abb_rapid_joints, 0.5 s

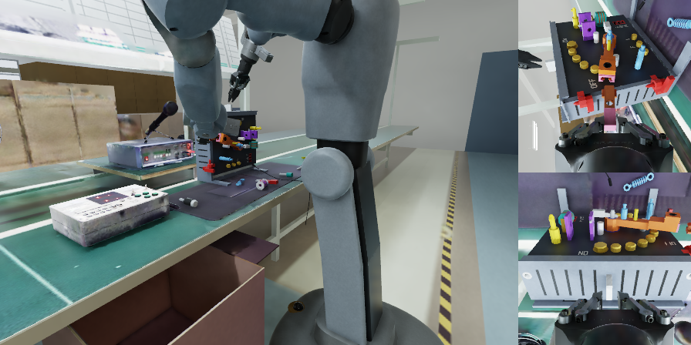R joints 80 61 -104 112 -6 14 -50, 524 -101 334, 51 1 -86, -3 100 0, 22. L joints 34 -8 37 -123 39 11 -14, 453 133 214, 75 -62 -23, -4 30 -95, 18. Camera -273 801 309, 57 -79 -24, -81 -59 0
T_ROB_R: MoveAbsJ [80.5,60.7,-103.6,111.5,-6.4,14.1,-49.6], vmax, fine, tool0;
T_ROB_R: g_MoveTo 21.7;
T_ROB_L: MoveAbsJ [33.5,-8.5,37.0,-123.1,39.3,10.5,-13.5], vmax, fine, tool0;
T_ROB_L: g_MoveTo 17.7;

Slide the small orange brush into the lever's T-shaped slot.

T_ROB_R: g_MoveTo 22.7;
T_ROB_L: MoveAbsJ [34.0,-10.9,33.5,-122.5,42.5,9.0,-9.3], vmax, fine, tool0;
T_ROB_L: g_MoveTo 0.0;
